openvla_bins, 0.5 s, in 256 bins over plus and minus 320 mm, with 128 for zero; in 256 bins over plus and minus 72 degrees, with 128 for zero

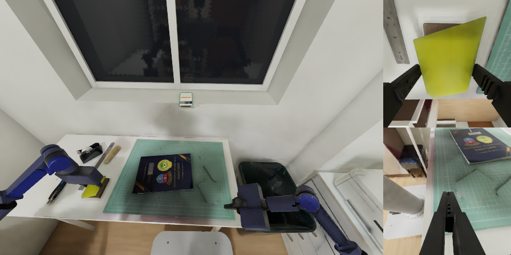R 153 342 561, -76 38 53, 15 -69 71, 0. L -495 290 654, 0 72 69, 100 3 -3, 69. Base. Camera 713, 0 -72 -69

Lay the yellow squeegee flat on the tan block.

128 128 128 128 128 128 0 128 133 133 128 128 128 89 128 128 128
